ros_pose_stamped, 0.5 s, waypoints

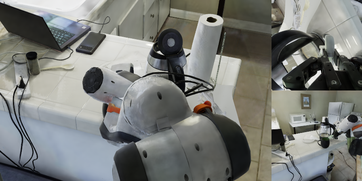R 441 -28 124, 45 -52 -73, -26 70 -66, 18. Camera -490 173 967, 76 -13 -64, -17 -99 0
pose: {position: {x: 0.4414, y: -0.0278, z: 0.1243}, orientation: {x: -0.206, y: 0.906, z: -0.325, w: 0.177}}
gripper: {position: 0.0183}

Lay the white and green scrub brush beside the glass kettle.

pose: {position: {x: 0.4502, y: -0.0273, z: 0.0871}, orientation: {x: -0.374, y: 0.794, z: -0.411, w: 0.244}}
gripper: {position: 0.0000}
